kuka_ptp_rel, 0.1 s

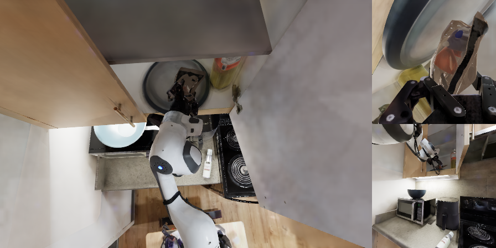R joints -21 17 28 -62 -44 137 81, 804 -62 733, 85 -34 -39, 52 60 61, 62. Camera 475 -10 1351, 29 -4 -96, -14 -99 0

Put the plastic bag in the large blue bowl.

PTP_REL {A1 0.03, A2 -0.06, A3 -0.07, A4 -0.05, A5 0.07, A6 0.01, A7 -0.02}
GRIP(22.3)
